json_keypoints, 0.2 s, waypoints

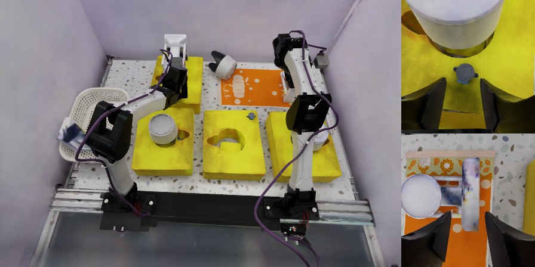R 500 -363 150, 15 -76 -64, -99 -6 -16, 48. L 461 157 113, 80 9 -59, 9 -100 -2, 47. Camera -165 18 893, 47 3 -88, 4 -100 -1
{"right": {"points": [481.4, -271.8, 226.3, 533.1, -360.6, 155.6, 466.1, -364.9, 144.7]}, "left": {"points": [365.2, 146.1, 184.1, 464.4, 123.1, 112.2, 458.3, 190.1, 113.9]}}

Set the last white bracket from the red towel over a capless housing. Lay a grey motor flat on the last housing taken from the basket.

{"right": {"points": [485.8, -279.8, 211.9, 534.2, -369.8, 140.3, 466.5, -372.4, 130.5]}, "left": {"points": [375.5, 143.9, 172.7, 478.4, 122.1, 105.7, 470.0, 189.8, 105.5]}}
